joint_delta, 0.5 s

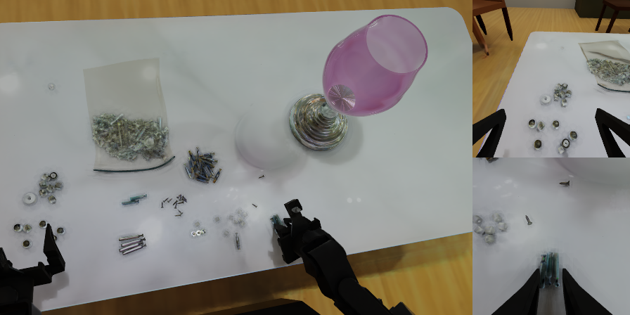R joints -7 26 35 -109 -22 -21 65, 386 -153 24, 55 17 -82, 31 -95 1, 24. L joints -4 -21 18 105 26 -8 -38, 438 381 125, 93 1 -36, 2 -100 2, 99. Camera 306 137 920, 27 -22 -94, -18 -97 18

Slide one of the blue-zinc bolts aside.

R496500499515493507488501 L500500500500500500500499
